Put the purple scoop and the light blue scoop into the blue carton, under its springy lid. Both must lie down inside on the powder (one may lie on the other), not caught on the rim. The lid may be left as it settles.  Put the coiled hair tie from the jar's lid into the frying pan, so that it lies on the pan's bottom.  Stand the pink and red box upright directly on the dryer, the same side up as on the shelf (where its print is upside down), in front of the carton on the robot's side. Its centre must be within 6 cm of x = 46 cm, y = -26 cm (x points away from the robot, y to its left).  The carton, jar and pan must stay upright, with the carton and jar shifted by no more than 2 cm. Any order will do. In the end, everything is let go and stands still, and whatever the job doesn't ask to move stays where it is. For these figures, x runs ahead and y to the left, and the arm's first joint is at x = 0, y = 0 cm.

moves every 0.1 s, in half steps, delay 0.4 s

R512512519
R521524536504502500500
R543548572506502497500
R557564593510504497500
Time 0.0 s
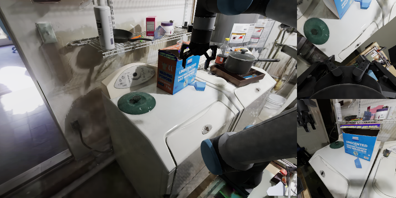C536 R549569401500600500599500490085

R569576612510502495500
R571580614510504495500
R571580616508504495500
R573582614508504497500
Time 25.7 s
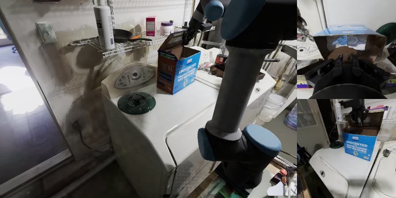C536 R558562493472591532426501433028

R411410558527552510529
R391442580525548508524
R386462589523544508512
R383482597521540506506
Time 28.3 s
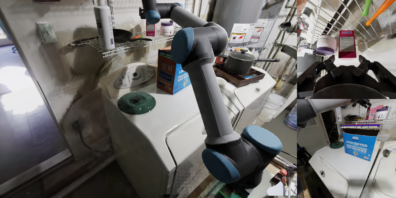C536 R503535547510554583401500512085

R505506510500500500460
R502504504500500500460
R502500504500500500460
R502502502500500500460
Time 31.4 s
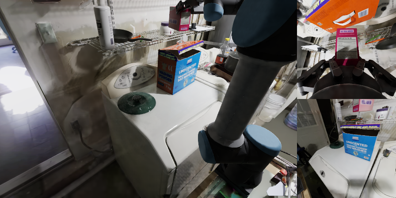C536 R550522495471552580406499467060

R596532391
R578570410
R562592428502498498490
R536626456
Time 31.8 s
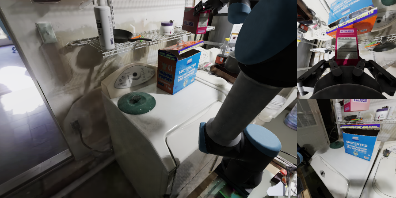C536 R569523474470552580406499466060

R519638472
R505652489
R501652494
R500652496
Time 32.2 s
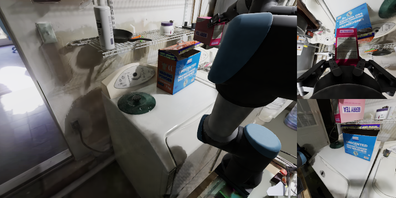C536 R584536459469552580407499464060

R500652496
R500652496
R500652496
R500646496
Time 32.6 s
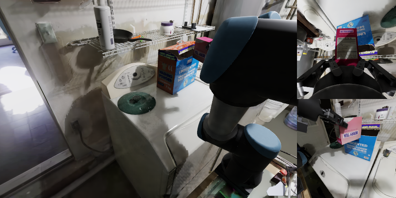C536 R585563457469552580407500464060

R500640498
R498606498
R498578498
R498534498
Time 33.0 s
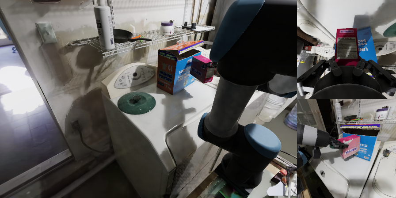C536 R586591456469552580407500464060

R498514498
hold
hold
hold
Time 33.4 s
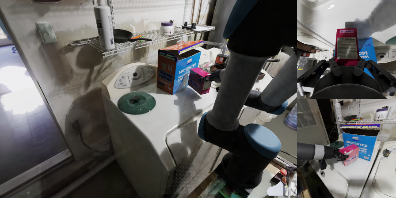C536 R586610456469552580407500464060

hold
R500512500
R500526500
R500538500
R498538500
R498538500
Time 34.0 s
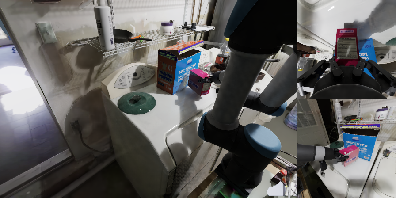C536 R586611456469552580407500464060

R498536500
R500524500498500500525
R500512500498500500525
R500502500500500500525
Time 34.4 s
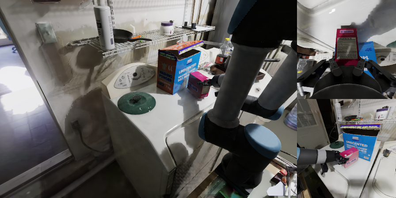C536 R586617456469551580407500464060

R498500500500500500519
R498500500500500500507
hold
hold
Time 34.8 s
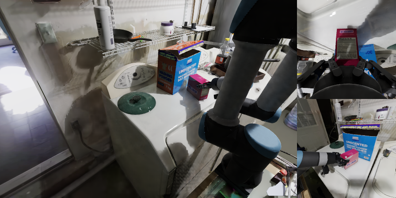C536 R586620456469552580407500464072

hold
hold
R502476498
R504452496
